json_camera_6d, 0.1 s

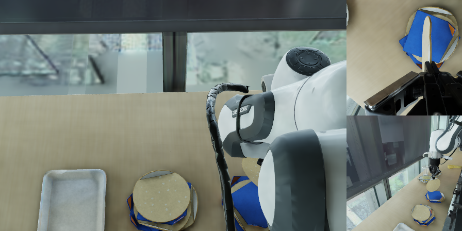R 208 94 1163, 0 53 85, -59 69 -43, 3. Camera 1211, 0 -53 -85
{"arm": {"position": [0.208, 0.094, 1.163], "rotation": [0.811, 0.496, -0.310, -0.585, 0.686, -0.433], "gripper": 0.003}}

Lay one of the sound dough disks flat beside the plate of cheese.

{"arm": {"position": [0.208, 0.095, 1.158], "rotation": [0.811, 0.496, -0.312, -0.586, 0.684, -0.436], "gripper": 0.003}}
